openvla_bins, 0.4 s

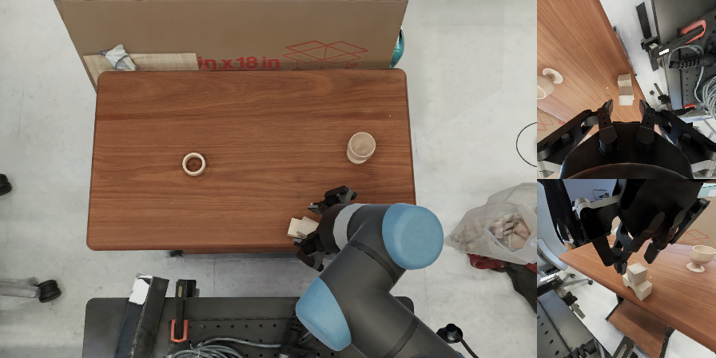R 68 78 902, -36 4 93, -44 88 -21, 52. Camera 972, -1 -23 -97

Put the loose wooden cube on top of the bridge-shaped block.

128 121 100 128 128 128 254
